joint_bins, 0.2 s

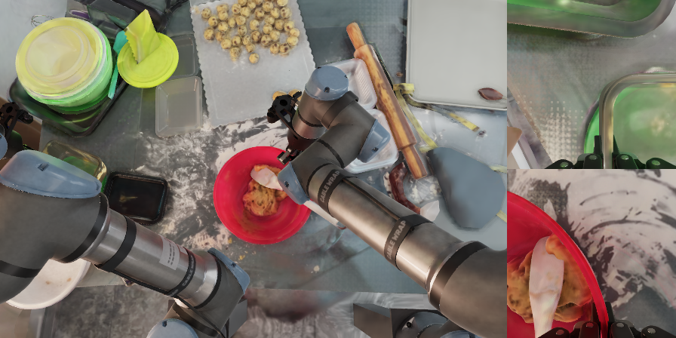R joints -48 -109 -109 -53 108 -4, 436 46 71, -22 22 -95, 67 -67 -31, 7. L joints -31 -121 -89 -70 88 79, 437 735 59, -6 -16 -99, -34 -92 17, 9. Camera 145 55 1013, 28 9 -96, 3 -100 -8

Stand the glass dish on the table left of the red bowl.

127 130 129 126 128 127 1 128 130 129 126 128 128 0
